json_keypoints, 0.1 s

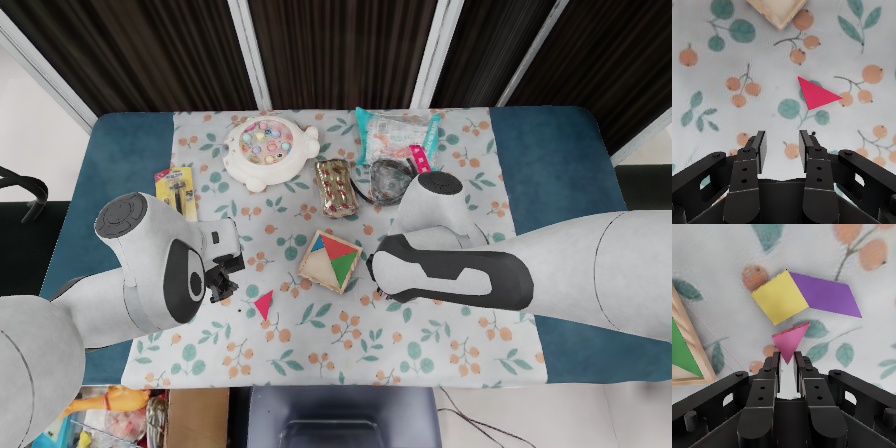R 426 -137 37, -28 16 -95, -51 -86 1, 12. L 444 195 103, 3 -14 -99, -96 -27 1, 30. Camera 226 -21 840, 41 -1 -91, -2 -100 0
{"right": {"points": [459.4, -155.3, 150.8, 434.4, -122.7, 36.8, 418.0, -150.5, 37.1]}, "left": {"points": [439.8, 211.9, 221.5, 419.7, 187.7, 103.0, 468.0, 201.5, 102.7]}}

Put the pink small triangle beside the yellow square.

{"right": {"points": [460.0, -157.5, 149.0, 430.4, -131.6, 35.1, 421.1, -149.3, 35.3]}, "left": {"points": [435.4, 214.8, 222.3, 415.7, 192.2, 103.4, 463.4, 208.1, 103.1]}}
